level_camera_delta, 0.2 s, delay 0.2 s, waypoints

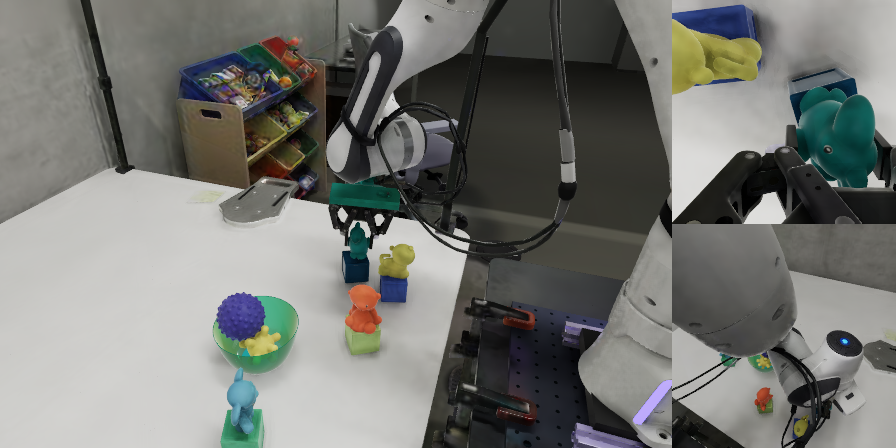R 51 566 850, -3 100 2, -99 -4 15, 51. Camera 657, 0 52 85, 100 0 0

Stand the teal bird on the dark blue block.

R494509503501500501460
